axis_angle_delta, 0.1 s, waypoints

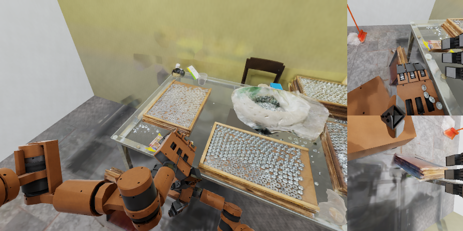R 393 31 -174, -13 -2 -99, -96 -23 13, 114, tips -129 -30 147, -226 -161 108, -203 -193 105, -176 -221 95. L 411 25 49, -22 57 -79, 91 40 3, 115, tips -132 40 142, -209 171 104, -183 201 107, -152 224 100. Base. Camera 85 2 649, 74 0 -67, -1 -100 0

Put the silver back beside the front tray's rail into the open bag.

right position: 0.0 0.0 0.0; rotation: -0.95 -0.06 0.32 0.5; thumb: 0.0 0.0 0.0; index: 0.1 0.1 0.0; middle: 0.1 0.1 0.0; ring: 0.1 0.1 0.1
left position: -0.6 -0.7 0.4; rotation: -0.03 0.47 0.88 4.3; gripper: 11.4; thumb: 0.0 -0.1 0.1; index: 0.0 0.0 0.0; middle: -0.1 0.0 -0.1; ring: 0.1 -0.1 0.1
base: 0.0 0.1 0.0
